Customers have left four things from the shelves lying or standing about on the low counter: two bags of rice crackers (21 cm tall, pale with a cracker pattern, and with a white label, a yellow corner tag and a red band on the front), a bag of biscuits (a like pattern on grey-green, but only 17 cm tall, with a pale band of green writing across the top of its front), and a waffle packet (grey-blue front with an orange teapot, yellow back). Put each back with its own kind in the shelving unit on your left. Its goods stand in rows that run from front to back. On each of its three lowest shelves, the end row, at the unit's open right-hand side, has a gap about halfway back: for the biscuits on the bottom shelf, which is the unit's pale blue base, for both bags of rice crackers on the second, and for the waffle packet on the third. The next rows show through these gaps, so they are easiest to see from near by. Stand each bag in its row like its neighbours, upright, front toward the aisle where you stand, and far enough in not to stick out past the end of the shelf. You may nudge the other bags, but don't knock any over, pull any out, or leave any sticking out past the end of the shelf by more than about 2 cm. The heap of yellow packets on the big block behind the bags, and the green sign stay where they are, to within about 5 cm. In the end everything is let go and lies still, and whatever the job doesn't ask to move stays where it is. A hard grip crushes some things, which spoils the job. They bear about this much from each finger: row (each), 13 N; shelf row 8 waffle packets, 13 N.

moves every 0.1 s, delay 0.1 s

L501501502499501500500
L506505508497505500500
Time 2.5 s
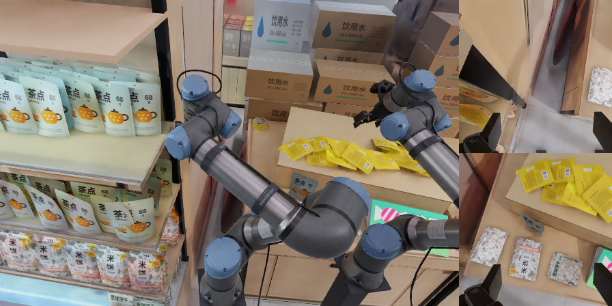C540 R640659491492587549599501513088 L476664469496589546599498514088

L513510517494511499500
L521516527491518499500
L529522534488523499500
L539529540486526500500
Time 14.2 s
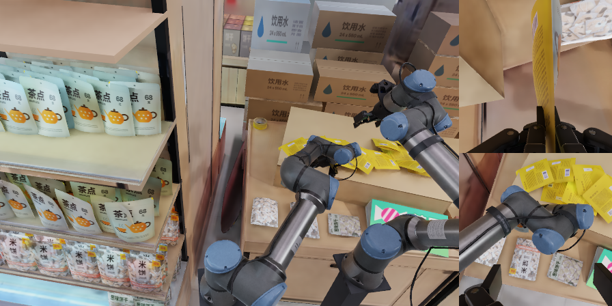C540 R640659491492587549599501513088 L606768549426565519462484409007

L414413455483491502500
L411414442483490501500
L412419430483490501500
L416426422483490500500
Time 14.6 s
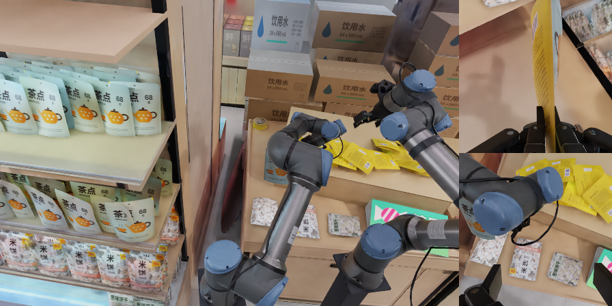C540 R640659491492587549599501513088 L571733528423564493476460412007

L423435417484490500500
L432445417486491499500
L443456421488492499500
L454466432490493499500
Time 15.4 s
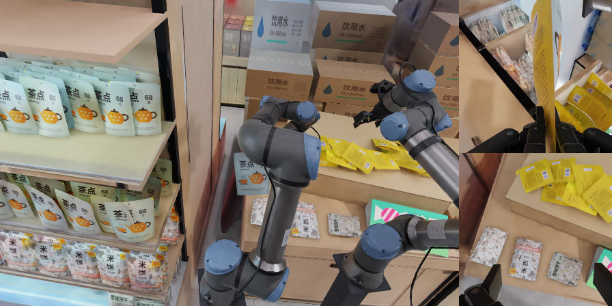C540 R640659491492587549599501513088 L536705484427558464489438422007

hold
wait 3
L497499500501500499500
L490495499503500498500
L480490496506501496500
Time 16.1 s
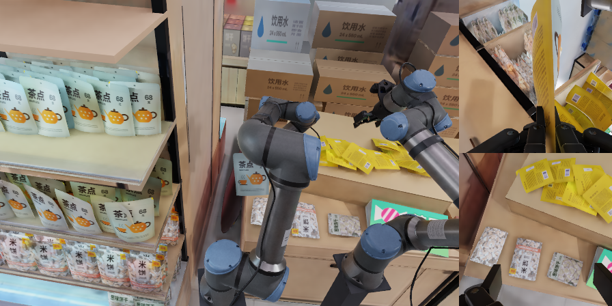C540 R640659491492587549599501513088 L535705484427559464488439422007

L470486492509502495500
L461483487511503494500
L455480482514503495500
L450479477516504495500
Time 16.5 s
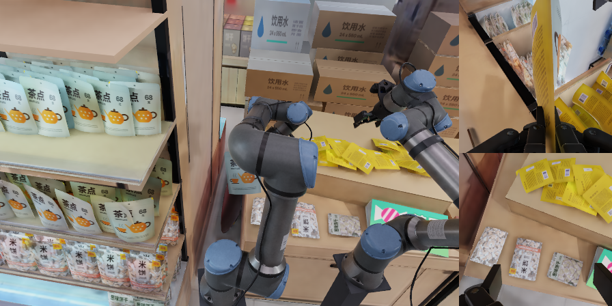C540 R640659491492587549599501513088 L522699480431568476481451415007

L448480472518504497500
L447482466518504498500
L448485461518504500500
L451488457518503502500
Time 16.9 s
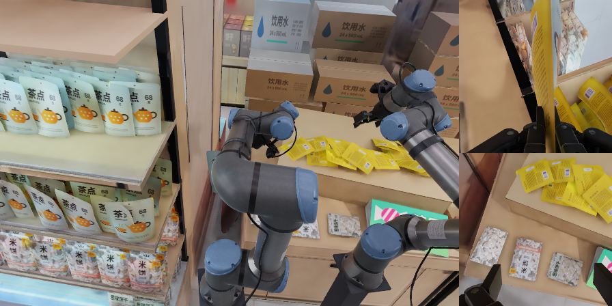C540 R640659491492587549599501513088 L505693470433574493476470408007

L455492456518502504500
L461495456517501506500
L466498458515501506500
L473501461513500506500
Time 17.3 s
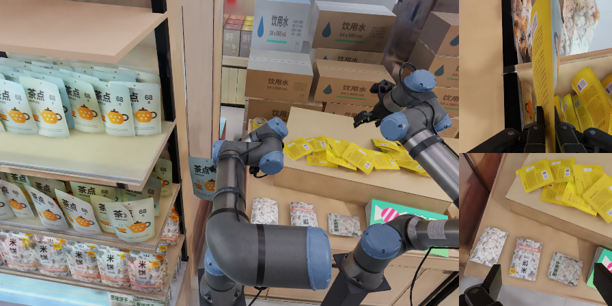C540 R640659491492587549599501513088 L488690454430570511474490404007

L478503467510500506500
L485503475507500505500
L491502485504500503500
L496501494
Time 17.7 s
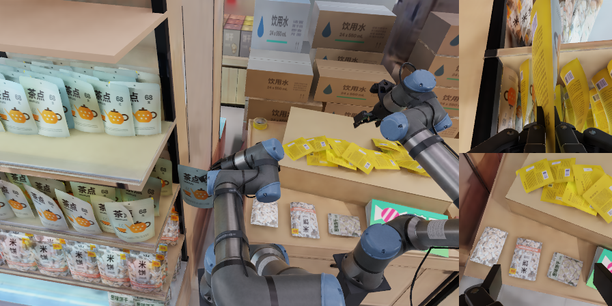C540 R640659491492587549599501513088 L481691443425563520474500403007

hold
hold
hold
hold
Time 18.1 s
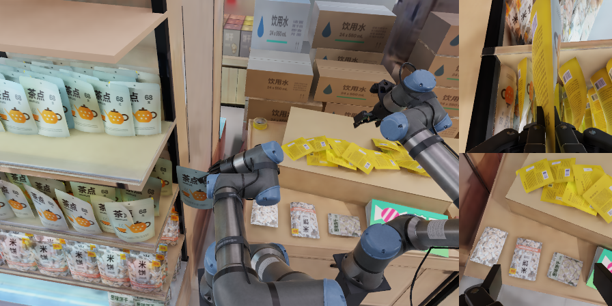C540 R640659491492587549599501513088 L480691442425563520475501403007

L494501501
L489502501
L484503501
L484503501
L484503502
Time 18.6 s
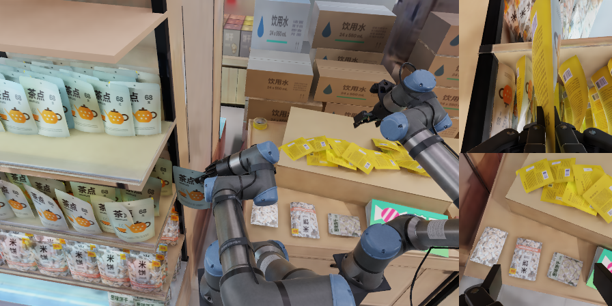C540 R640659491492587549599501513088 L476692442425563520475501403007

L484502502
L484502502
L486502501
L487502502
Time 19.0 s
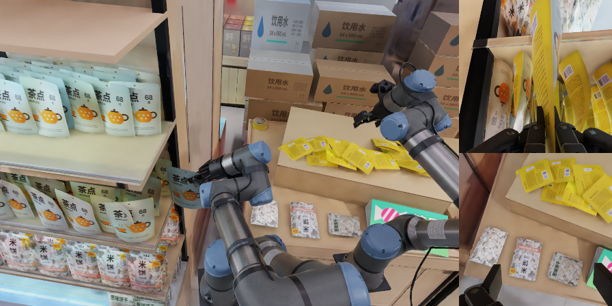C540 R640659491492587549599501513088 L470693443425563520475501403007

L486501502
L484501503
L484501503
L484501503
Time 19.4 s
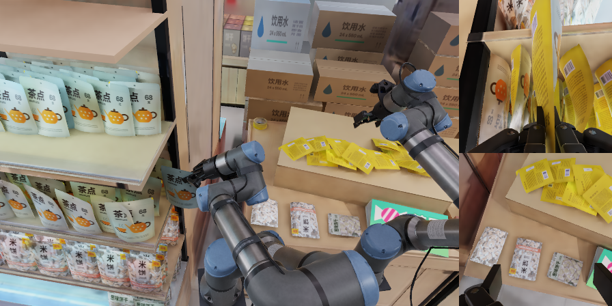C540 R640659491492587549599501513088 L464693444425563520475501403007

L484501503
L489501502
L489501503
L487501503
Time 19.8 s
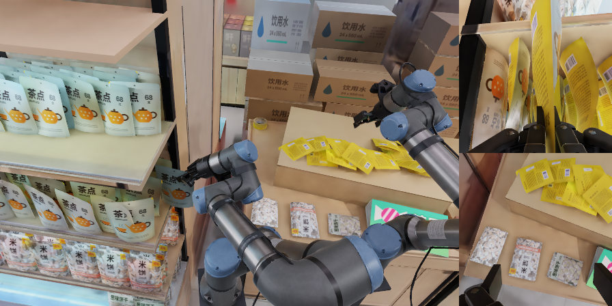C540 R640659491492587549599501513088 L460693445425563520475501403007

L483502503
L484502503
L484501503
L484501503
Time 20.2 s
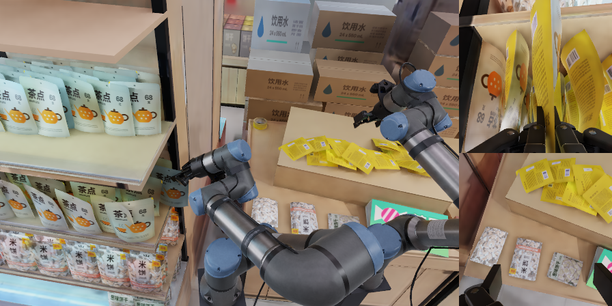C540 R640659491492587549599501513088 L454694446425563520475501403007

L489501502
L489501503
L488501503
L483501503
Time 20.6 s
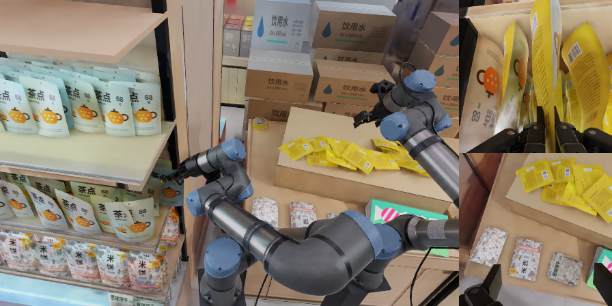C540 R640659491492587549599501513088 L450694447425563520475501403007

L484500503
L484500503
L484500504
L488500503
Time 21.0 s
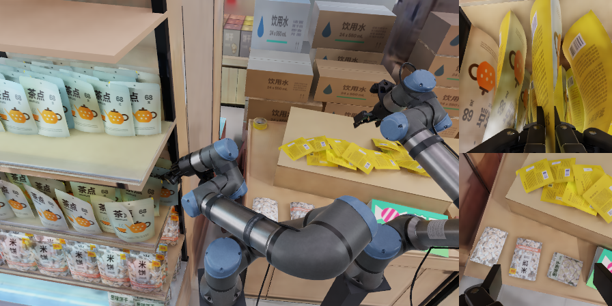C540 R640659491492587549599501513088 L444695448425563520475501403007

L488500503
L487499503
L484500503
L485500503
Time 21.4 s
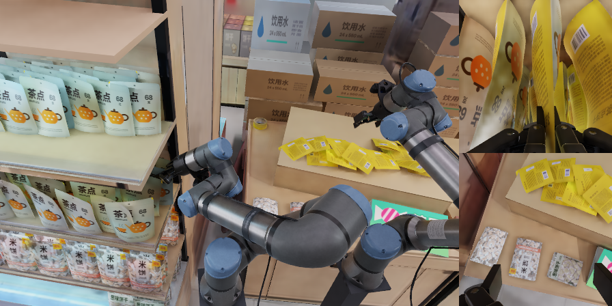C540 R640659491492587549599501513088 L438695449425563520475501403007

L486500503
L487499503
L489499503
L491500502
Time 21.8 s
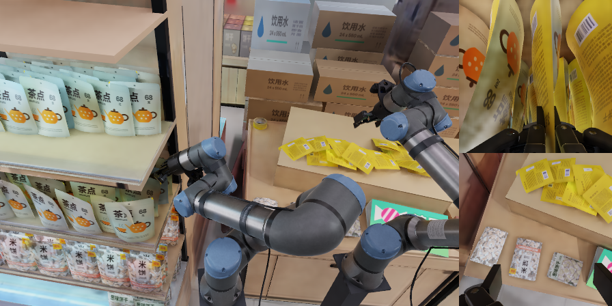C540 R640659491492587549599501513088 L434695450425563520475501403007

L493502502
L493503502
L494504502
L495504501
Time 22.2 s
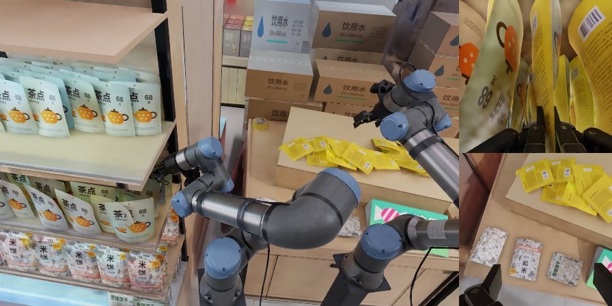C540 R640659491492587549599501513088 L432696451425563520475501403007

L498502500
hold
L500501500500500500516
L500501500500500500516
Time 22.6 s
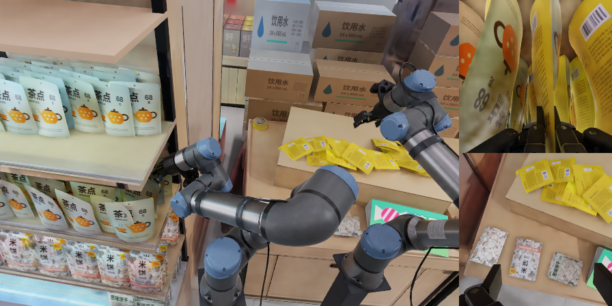C540 R640659491492587549599501513088 L431697451425563520475501403008

L500501500500500500515
hold
L507494498
L515488497
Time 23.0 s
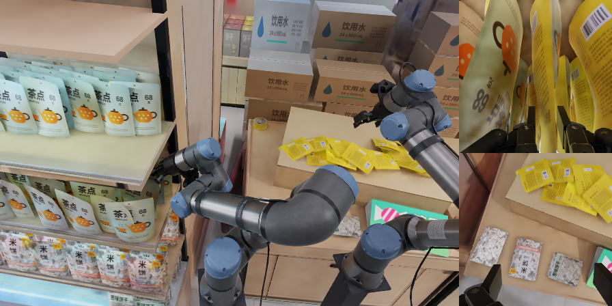C540 R640659491492587549599501513088 L431697451425563520475501403023

L513488497
L506494499
hold
hold
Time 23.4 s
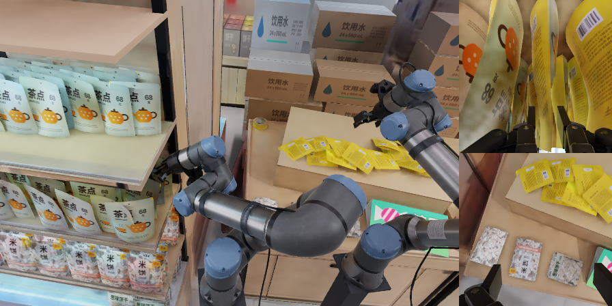C540 R640659491492587549599501513088 L434694450425563520475501403023

hold
R500500500500498499500 L504496500
R500500500500495497500 L509492498
R500500500501494496500 L512489497
R500500500501494496500 L513489497
R500500500501494497500 L512489498
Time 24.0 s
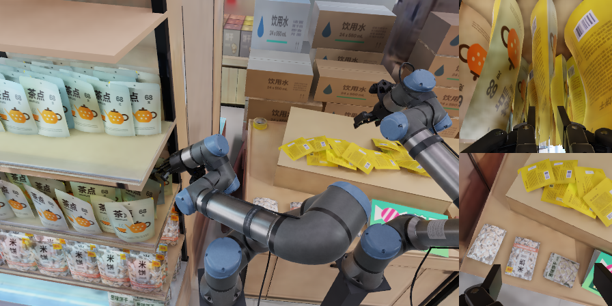C540 R640659491493587549598497519088 L438691449425563520475501403023

R500500500500493497500 L513489497
R500500500500494497500 L511490497
R500500500501495497500 L511491497
R500500500501495497500 L511491498
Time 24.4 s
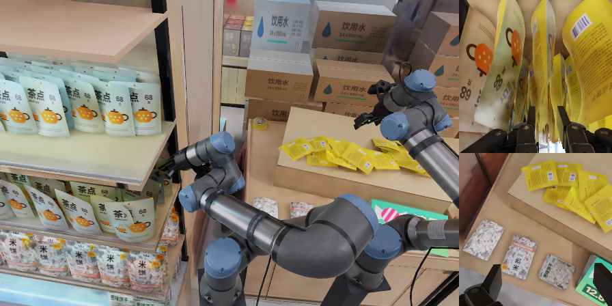C540 R640659491492587549596494526088 L442688448425563520475501403023

R500500500501494496500 L512489497
R500500501500493496500 L513489497
R500500500501493496500 L513489497
R500500500501494497500 L513489497
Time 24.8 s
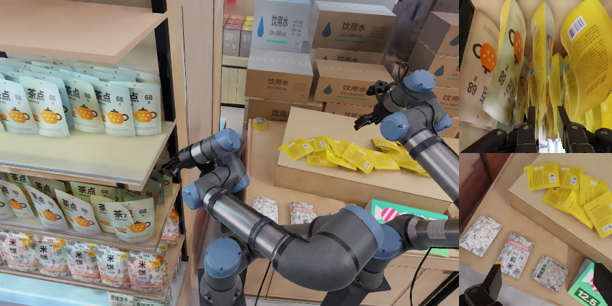C540 R640659491493587549594489534088 L446684447425563520475501403023

R500500500501495497500 L510490497
R500500501500495497500 L510490497500500500537
R500500500500494497500 L511491498500500500537
R500500500500494496500 L513489498500500501536
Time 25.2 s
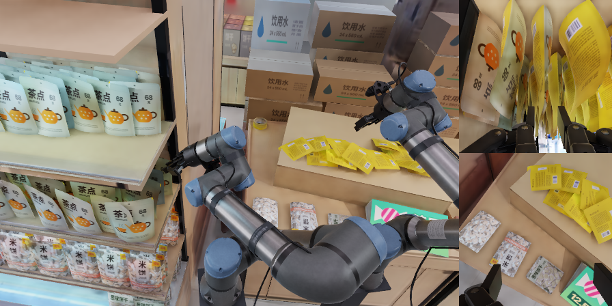C540 R640659491492587549590485540088 L450681446425563520475501403031

R500500500501494496500 L513489497500500501522
R500499500501494496500 L513489497501500500509
R500499500501493497500 L512489497
R500500500500494497500 L511491497
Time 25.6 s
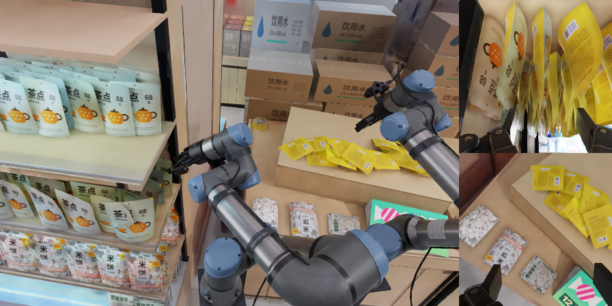C540 R640659491493587549586481547088 L455677445425563520475501403060

R500500500501489494500 L509492501505496496500
R500500500502484491500 L508494505510492491500
R500500500502479488500 L508493508514490487500
R500500500502479488500 L508494507515489486500
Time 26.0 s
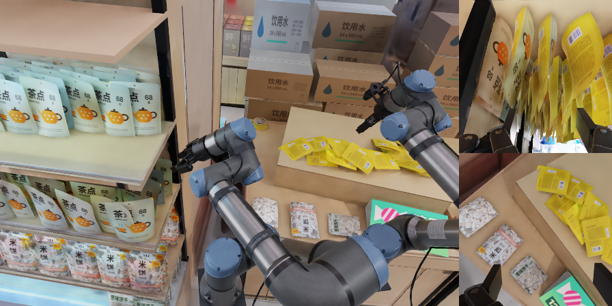C540 R640659491492587549576473559088 L458674445428566521481511402060

R500500500502479488500 L509493506515489486500
R500500500502479488500 L509492506514488487500
R500500500502479488500 L510491506513489487500
R500500500502480488500 L510491506513488487500
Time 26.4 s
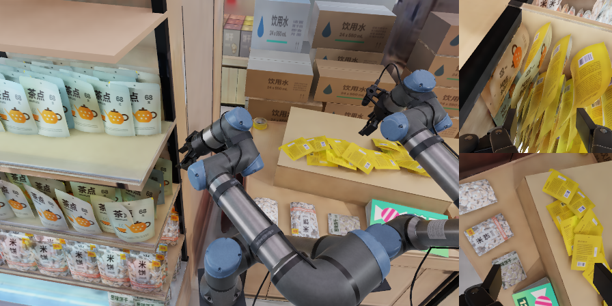C540 R640659490493587549549460578088 L462671448438575525501532405060

R500500500502480488500 L509491505514488487500
R500500500502479488500 L509490505514487487500
R500500500502479488500 L509489505513487487500
R500500500502479489500 L510488505512487486500
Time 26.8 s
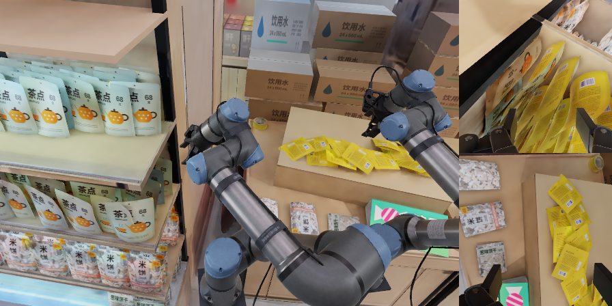C540 R640659491493587549524454585088 L465668449446579529519544413060

R500500500502480489500 L509488505512488487500
R500500500502479489500 L508487505512488487500
R500500500502487492500 L505491503508492492500
R500500500501487492500 L505491503508491491500
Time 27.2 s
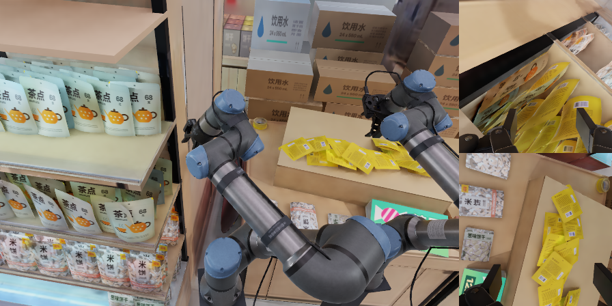C540 R640659491492587549495450587088 L469664451455583533540552424060

R500500500502486492500 L506490504509490490500
R500500500501487493500 L505490504508491491500
R500500500501487493500 L504490504507492492500
R500500500501485492500 L504489504508491491500
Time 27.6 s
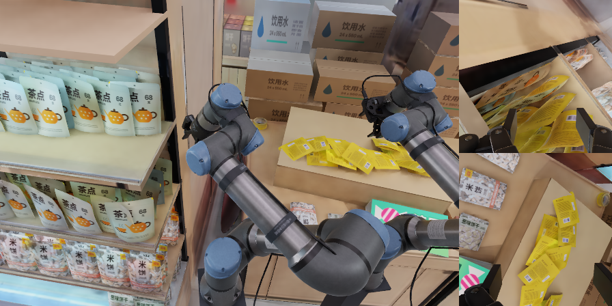C540 R640659491492587550476450583088 L471660452461585537554553434060

R500500500501486492500 L504490504507491491500
R500500500502487493500 L504490504507492491500
R500500500502487492500 L504489504507491491500
R500500500502487492500 L503488504507491491500
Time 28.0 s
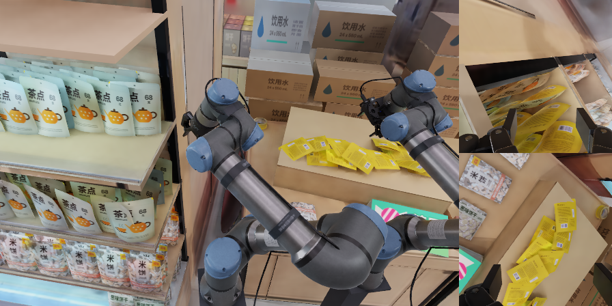C540 R640659491492586550455453575088 L472656454468585541568551448060

R500500500501488493500 L503489504506492492500
R500500500501489494500 L502490504506493493500
R500500500501488493500 L502490504507492492500
R500500500501491495500 L501492503505494494500
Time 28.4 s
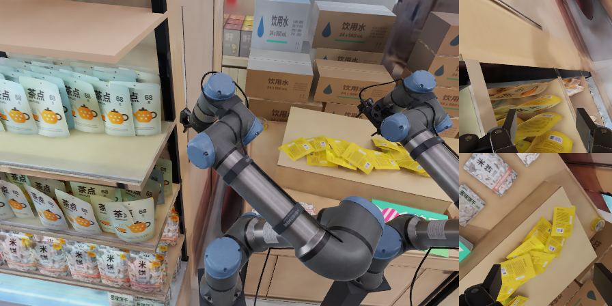C540 R640659491492586550440456567088 L474652455472585545578548459060

R500500500501492495500 L501492503504495494500
R500500500501493496500 L501492503504495495500
R500500500501492495500 L501493503504495495500
R500501500500493496500 L501494502504495496500
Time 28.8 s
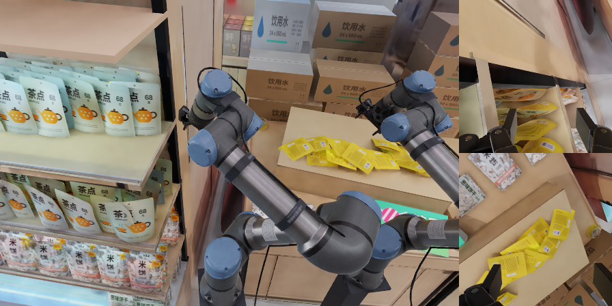C540 R640659491493586550432459561088 L474650456474584547583544466060

R500500500500494497500 L501494502503496496500
R500500500500495497500 L500494502503496496500
R500500500501496498500 L500495502502498497500
R500500500501496498500 L500497501502498497500
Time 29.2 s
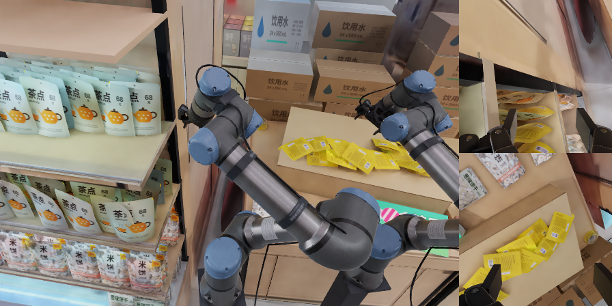C540 R640659491492587549426462555088 L475647457476584549586541471060

R500500500501496498500 L500497501502498498500
R500500500500496498500 L500496501502497497500
R500500500500497498500 L500496502502497498500
R500500500500497498500 L500496501501498498500
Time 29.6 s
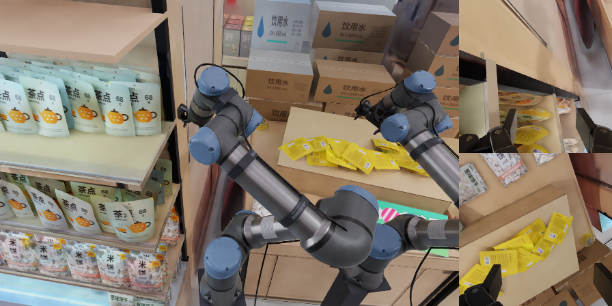C540 R640659491492586550423463552088 L475646457477583551589539475060

R500500500500497498500 L500498501501498498500
R500499500500497498500 L500498501
L499498502502498498500
R500500500500498499500 L499497502
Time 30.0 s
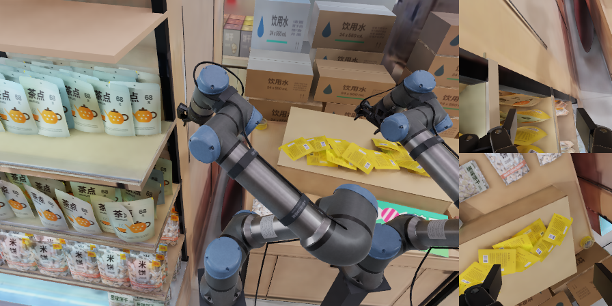C540 R640659491492587549420465549088 L475645458478583551590537478060

R500500500501498499500 L500497501502498498500
R500500500501497498500 L501497501
R500500500501497498500 L500497501501498498500
R500500500500497498500 L500497501501498498500
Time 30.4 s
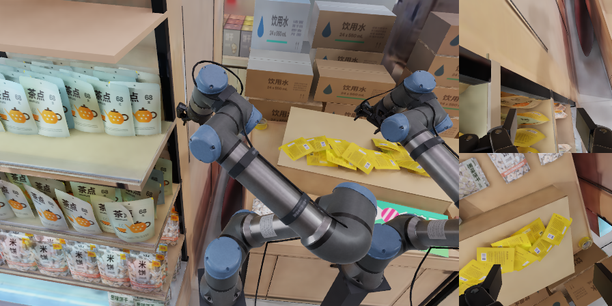C540 R640659491493586550418466546088 L475644458479583552591536480060

R500500500500497499500 L500498501501498498500
L500498501501498498500
hold
hold
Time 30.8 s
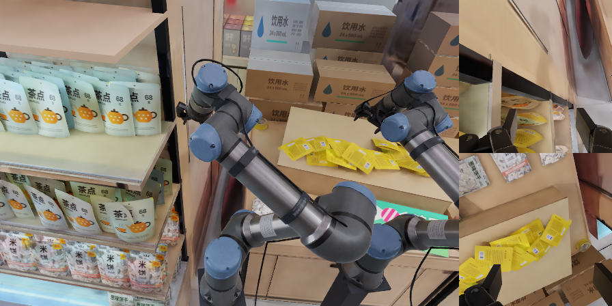C540 R640659491492586550416467544088 L475643458480582553592534483060

hold
hold
L500492503504495494500
L500483506508491489500
L500476508511487485500
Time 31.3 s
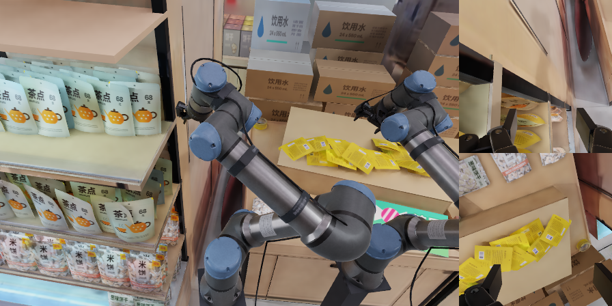C540 R640659491492586550416467544088 L475642459481582554594531487060

L500476508511487486500
L500475508511486486500
L500475509510487485500
L504461504511492495500
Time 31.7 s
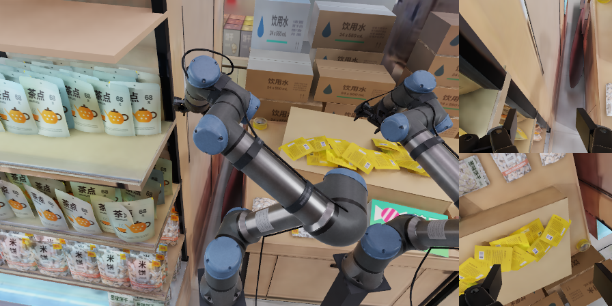C540 R640659491492586550416467544088 L475633462486577563599513506060

L509448498511497505500
L515439496511500514500
L518440499511500514500
L522442505510499517500
